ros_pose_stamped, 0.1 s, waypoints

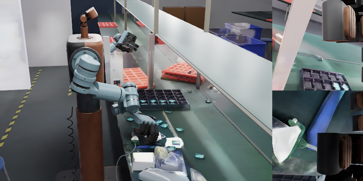R 310 -329 32, -21 -14 -97, 8 98 -16, 40, tips -73 -73 108, -78 -121 115, -58 -137 114, -14 -81 62, 5 -92 53. L 344 493 348, 78 0 -63, 34 -84 42, 59, tips -74 72 109, -83 142 115, -60 152 113, -12 83 61, 8 92 53. Camera 40 -1768 853, 13 93 -34, 99 -14 0
right_pose: {position: {x: 0.3098, y: -0.3295, z: 0.0322}, orientation: {x: -0.046, y: -0.991, z: 0.077, w: 0.100}}
right_gripper: {position: 0.0396}
right_thumb: {thumb_x: -0.0731, thumb_y: -0.0732, thumb_z: 0.1081}
right_index: {index_x: -0.0784, index_y: -0.1206, index_z: 0.1148}
right_middle: {middle_x: -0.0578, middle_y: -0.1369, middle_z: 0.1141}
right_ring: {ring_x: -0.0141, ring_y: -0.0814, ring_z: 0.0616}
right_little: {little_x: 0.0054, little_y: -0.0919, little_z: 0.0527}
left_pose: {position: {x: 0.3445, y: 0.4929, z: 0.3477}, orientation: {x: 0.865, y: 0.256, z: 0.415, w: 0.122}}
left_gripper: {position: 0.0589}
left_thumb: {thumb_x: -0.0741, thumb_y: 0.0723, thumb_z: 0.1092}
left_index: {index_x: -0.0832, index_y: 0.1416, index_z: 0.1153}
left_middle: {middle_x: -0.0596, middle_y: 0.1524, middle_z: 0.1134}
left_ring: {ring_x: -0.0122, ring_y: 0.0826, ring_z: 0.0610}
left_little: {little_x: 0.0083, little_y: 0.0916, little_z: 0.0529}

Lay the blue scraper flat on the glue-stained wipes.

right_pose: {position: {x: 0.2795, y: -0.3447, z: 0.0284}, orientation: {x: -0.042, y: -0.989, z: 0.101, w: 0.103}}
right_gripper: {position: 0.0422}
right_thumb: {thumb_x: -0.0731, thumb_y: -0.0737, thumb_z: 0.1078}
right_index: {index_x: -0.0780, index_y: -0.1199, index_z: 0.1146}
right_middle: {middle_x: -0.0572, middle_y: -0.1356, middle_z: 0.1137}
right_ring: {ring_x: -0.0141, ring_y: -0.0815, ring_z: 0.0617}
right_little: {little_x: 0.0055, little_y: -0.0919, little_z: 0.0528}
left_pose: {position: {x: 0.3444, y: 0.4934, z: 0.3483}, orientation: {x: 0.865, y: 0.255, z: 0.415, w: 0.121}}
left_gripper: {position: 0.0604}
left_thumb: {thumb_x: -0.0740, thumb_y: 0.0725, thumb_z: 0.1090}
left_index: {index_x: -0.0831, index_y: 0.1413, index_z: 0.1153}
left_middle: {middle_x: -0.0595, middle_y: 0.1522, middle_z: 0.1134}
